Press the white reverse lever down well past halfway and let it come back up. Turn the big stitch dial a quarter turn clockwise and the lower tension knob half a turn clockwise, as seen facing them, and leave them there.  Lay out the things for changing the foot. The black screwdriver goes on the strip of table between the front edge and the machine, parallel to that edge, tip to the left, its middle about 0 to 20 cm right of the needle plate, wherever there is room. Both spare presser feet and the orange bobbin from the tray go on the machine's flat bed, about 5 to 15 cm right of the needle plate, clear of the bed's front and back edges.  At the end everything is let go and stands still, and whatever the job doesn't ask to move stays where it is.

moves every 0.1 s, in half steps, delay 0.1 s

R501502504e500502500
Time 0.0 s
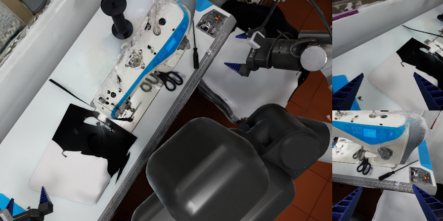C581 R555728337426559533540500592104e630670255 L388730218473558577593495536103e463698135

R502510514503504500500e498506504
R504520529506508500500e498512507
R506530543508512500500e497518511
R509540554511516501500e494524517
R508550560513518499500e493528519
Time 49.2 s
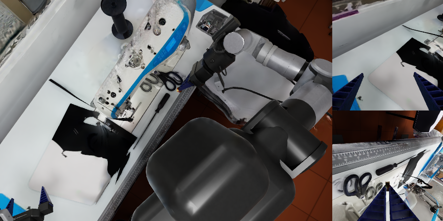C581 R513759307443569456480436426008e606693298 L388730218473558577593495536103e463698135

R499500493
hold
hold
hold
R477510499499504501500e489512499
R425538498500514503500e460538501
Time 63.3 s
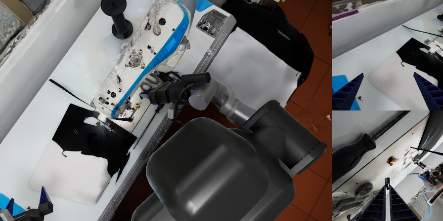C581 R473770305423564503445438444009e585720263 L388730218473558577593495536103e463698135

hold
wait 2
R493510501
R486518502
R487518501
R489516499e500498527
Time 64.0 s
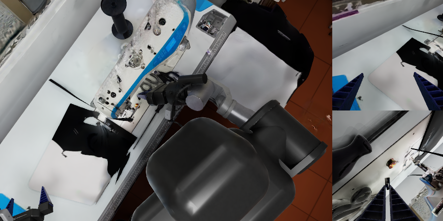C581 R471772305423564503445437444009e583720264 L388730218473558577593495536103e463698135

R489518499e503496530
R493514498
R496508498
R497504500
R497502500501500499514
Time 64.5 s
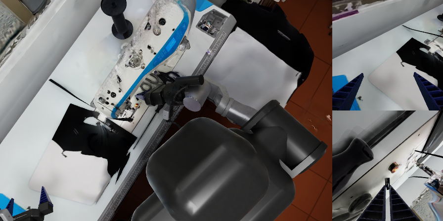C581 R469775305423564503445437444009e583720268 L388730218473558577593495536103e463698135

R496502498501498499508e502498511
R497500497e504498513
hold
hold
hold
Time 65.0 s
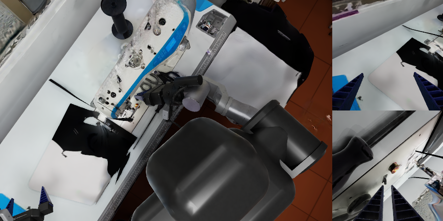C581 R469775305424565503445438444017e583720269 L388730218473558577593495536103e463698135

hold
R504494499
R510486499
R514480501
R517478501
R518476502500502500506
R518476502500502500506e524490505
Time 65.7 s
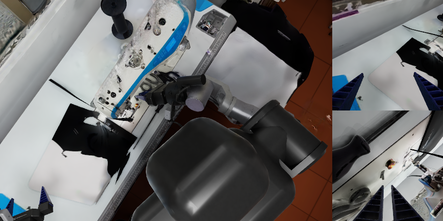C581 R471771305424564503445438444018e586719268 L388730218473558577593495536103e463698135

R513484502e518492511
R504494499
hold
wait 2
R523502514503496494500e512494511
R578502548514488482500e541478528
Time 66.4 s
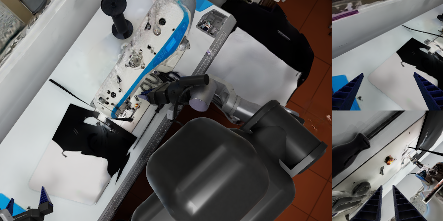C581 R474769305424565503445438443023e590717270 L388730218473558577593495536103e463698135

R638494580524478470500e569456543
R660474584527470465500e578442551
R641458567526468469500e569440546
R589462538517478480500e544456531
R536482516508492490500e516482512
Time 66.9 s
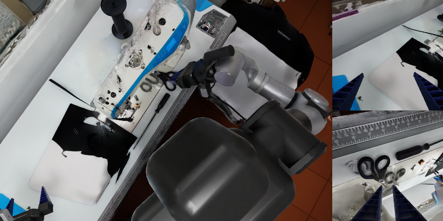C581 R506764321442581502449465422023e604707279 L388730218473558577593495536103e463698135

R506494503
hold
hold
hold
R504504507e499500501
R514510528504498496500e495500507
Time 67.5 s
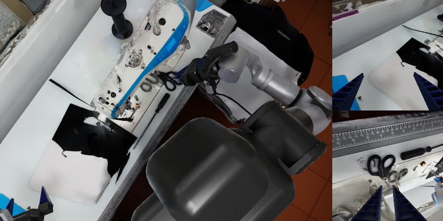C581 R508763322444583502450468420023e606704281 L388730218473558577593495536103e463698135

R528520558510496491500e491502517
R540526586515496487500e485502525
R554528605515496484500e480500532
R565528617515496481500e477500537
R576524623515496481500e474498540
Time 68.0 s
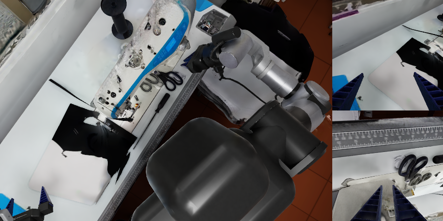C581 R518769340453588509451482415023e602705286 L388730218473558577593495536103e463698135

R582520620514496482500e471496542
R582516612509496483500e469494544
R579512596505494487500e465492545
R574508582500492492500e465490545
R563508564499492496500e467488544
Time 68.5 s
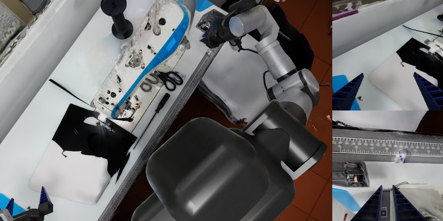C581 R539774367466593514456498410023e595704297 L388730218473558577593495536103e463698135

R549506548497492500500e468486539
R537506529496490504500e470486535
R523502517494490508500e474484531
R512502508494492508500e479486527
R504500502494494508500e482488522
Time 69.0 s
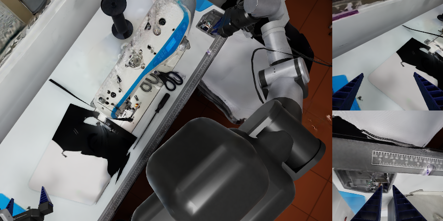C581 R550775376463593508466495406023e588700305 L388730218473558577593495536103e463698135

R499498499495494507500e487492515
R497498500498496504500e492494510
Re497498503
hold
hold
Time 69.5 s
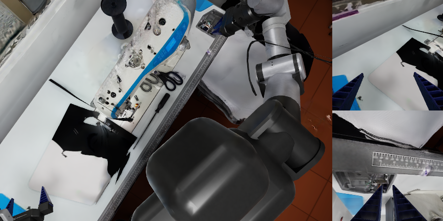C581 R550776376460591504470491405023e585699309 L388730218473558577593495536103e463698135

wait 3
R500510500
R500522500
R499518499
R497516500499502501494
R499518501500500500494
R499514499
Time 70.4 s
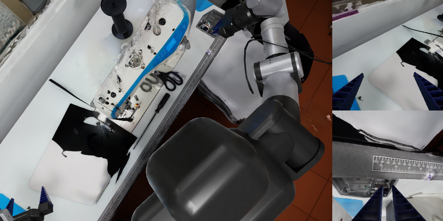C581 R550779376459591505470491405019e583698310 L388730218473558577593495536103e463698135

R497510500
R499512501
R497510500
R499504499
hold
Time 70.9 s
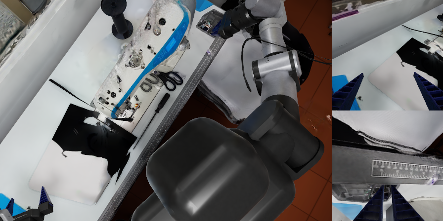C581 R549782376459591504470491405017e582698311 L388730218473558577593495536103e463698135

R500502500
R501504499500502500494
R501502499500502500494
R500502500500500500492
R500500500500500500493
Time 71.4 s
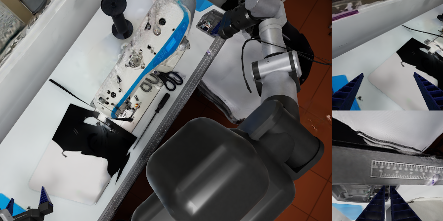C581 R549782376459591505470491405011e582698310 L388730218473558577593495536103e463698135

R501500501500500500495
R501500501500500500495
R500500500500500500495
R499500501500500500504
R500494500
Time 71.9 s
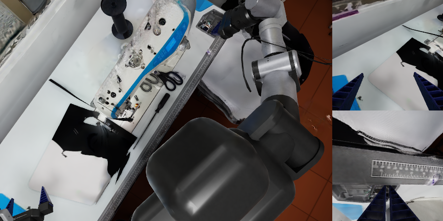C581 R549782376459591505470491405009e582698310 L388730218473558577593495536103e463698135

R500486500
R500476500
R501472501
R501470501
R501470501
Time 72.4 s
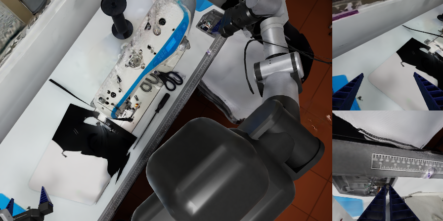C581 R549777376459591504470491405009e584698309 L388730218473558577593495536103e463698135

R501474501
R501486501
R501496499
hold
hold
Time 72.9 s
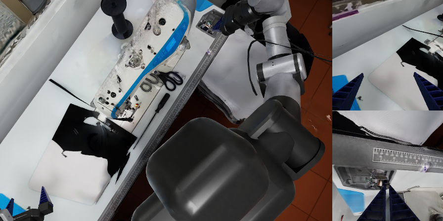C581 R549773376459591505470491405009e585698308 L388730218473558577593495536103e463698135

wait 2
R499500499e501502499
R495500494500498497500e502504496
R489500488500496494500e503508492
R483502481500492492500e505510487
R477502475502490490500e506514483
R471500465503490489500e510516478
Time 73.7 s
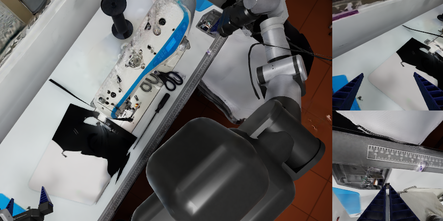C581 R547773373463593504472492404009e586700306 L388730218473558577593495536103e463698135

R463500453502488487500e511518474
R453500442501486489500e510518475
R445500431502484490500e510518472
R442500418502484493500e514518468
R438496408502484496500e513518467
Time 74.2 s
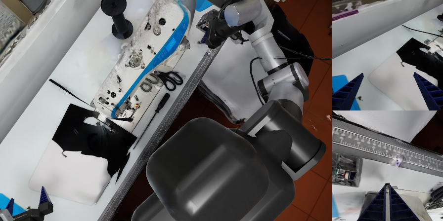C581 R535773359471596501481496402009e589704300 L388730218473558577593495536103e463698135

R438494399502484496500e513518467
R439490391499484499500e512516468
R439486385499484501500e512514468
R445482385500486503500e513512467
R452478387498488504500e513510469
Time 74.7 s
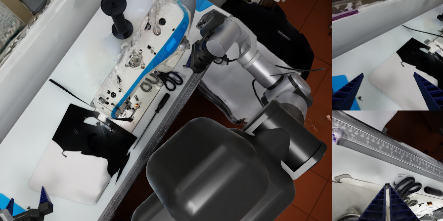C581 R520770333473596498493495400009e592708292 L388730218473558577593495536103e463698135

R460476396497490506500e510508472
R466476409495490507500e508508476
R474478424497492506500e507506481
R482484444498496504500e505504485
R489490467e505502490
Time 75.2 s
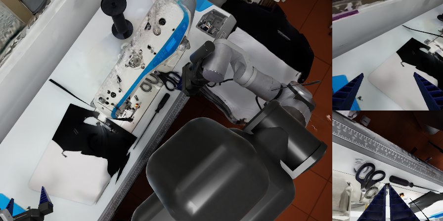C581 R511765310469595493500492400009e594710286 L388730218473558577593495536103e463698135

R495496486e502500496
R499500496
hold
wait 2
R482506500501502504500e493506495
R438522503501512513500e472520487
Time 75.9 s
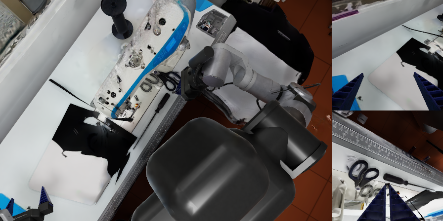C581 R510764307468594493500493400009e593711284 L388730218473558577593495536103e463698135

R391536499502520520500e447534478
R366536489503520524500e432538473
R371526479503514521500e435532473
R413514482502508514500e453520483
R462504491501502507500e481508493
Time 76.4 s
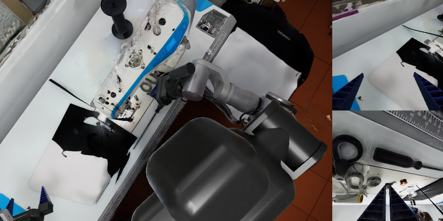C581 R483771305452587502487494401009e582718279 L388730218473558577593495536103e463698135

R493502498
hold
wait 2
R494510503
R490522501
R493522501
